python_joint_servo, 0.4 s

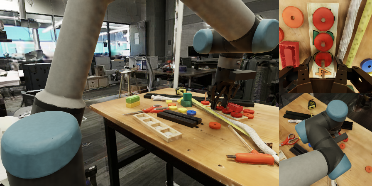R joints -198 -70 99 -119 -80 93, 619 -15 33, 6 16 -99, -93 36 0, 45. Camera -40 -308 244, 62 75 -23, 77 -64 -3
arm.servo_j([-3.455, -1.214, 1.720, -2.086, -1.400, 1.622])
arm.gripper.move(0.045)

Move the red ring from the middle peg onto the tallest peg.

arm.servo_j([-3.456, -1.218, 1.714, -2.074, -1.399, 1.622])
arm.gripper.move(0.021)
